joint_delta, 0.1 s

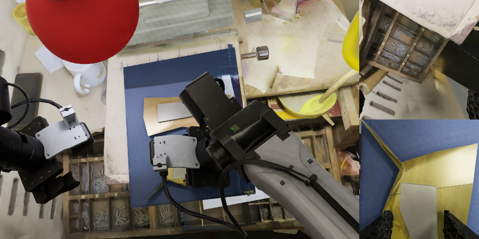R joints 38 108 90 -55 -25 -56, 283 85 138, -7 49 -87, 99 12 -1, 46. L joints 21 94 86 -81 5 75, 278 322 178, 5 -7 -100, -82 -58 0, 93. Camera 168 10 710, 35 16 -92, 5 -99 -15

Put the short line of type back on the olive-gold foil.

R500500500500500500502 L500500500500500500501
